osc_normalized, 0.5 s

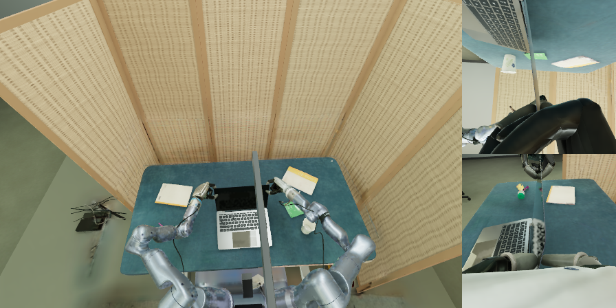R 522 -134 204, -5 90 -44, 100 3 -5, 4, tips -7 100 104, -29 110 141, -33 74 91, -46 78 77, -59 77 63. L 510 135 200, 0 -90 -43, 100 3 -6, 3, tips 2 109 95, 25 115 126, 34 86 85, 42 90 62, 55 91 47. Camera -80 52 1272, 63 0 -78, -3 -100 -2

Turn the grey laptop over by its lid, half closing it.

[0.199, -0.006, 0.478, 0.010, -0.204, -0.021, 1.00, 0.000, 0.000, 0.000, 0.000, 0.000, 0.000, 0.000, 0.000, 0.000, 0.000, 0.000, 0.000, 0.000, 0.000, 0.000, 0.220, -0.006, 0.481, 0.004, -0.218, -0.016, 1.00, 0.000, 0.000, 0.000, 0.000, 0.000, 0.000, 0.000, 0.000, 0.000, 0.000, 0.000, 0.000, 0.000, 0.000, 0.000]
